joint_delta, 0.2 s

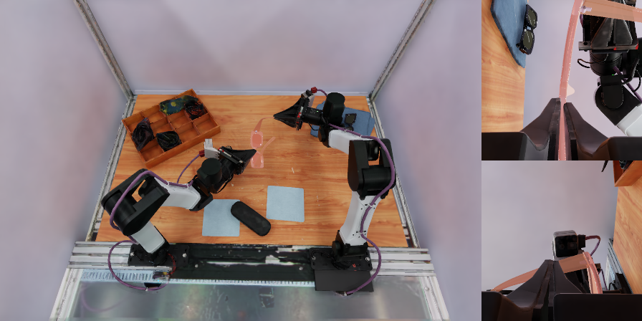R joints 5 114 70 39 -65 85, 441 -95 222, 34 94 -4, -3 -3 -100, 0. L joints -44 93 29 61 -12 -85, 318 -4 178, 85 -53 -7, 1 -11 99, 5. Camera -166 12 957, 50 2 -87, 2 -100 -1

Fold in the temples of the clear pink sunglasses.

R554500522491562511500 L500500500500500500495
